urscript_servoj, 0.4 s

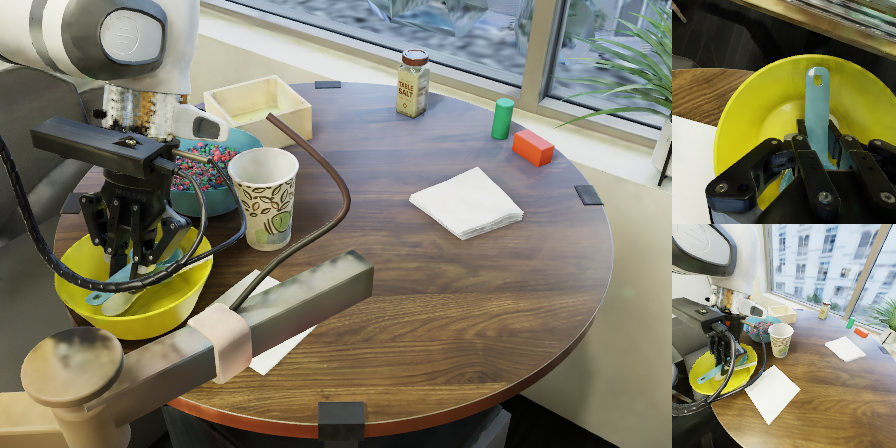R joints 8 -3 0 -126 -5 99 -12, 400 32 56, -41 -15 -90, -35 94 0, 23. Camera 145 -543 583, 57 55 -61, 70 -72 0
servoj([0.1415, -0.0521, -0.0036, -2.2054, -0.0949, 1.7308, -0.2033])
rq_move(187)

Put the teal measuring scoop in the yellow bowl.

servoj([0.1365, -0.0571, -0.0062, -2.2260, -0.0945, 1.7554, -0.2082])
rq_move(148)
